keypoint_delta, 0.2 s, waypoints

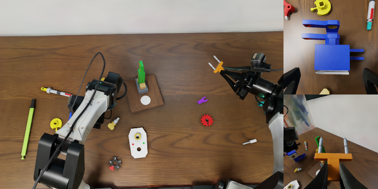R 269 620 331, -82 13 55, 57 23 79, 15. L -202 815 249, -51 86 4, 9 1 100, 81. Camera 932, 0 93 38, 100 0 0

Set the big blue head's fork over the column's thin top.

R500500500509503512491497488 L494506500503501506502502497
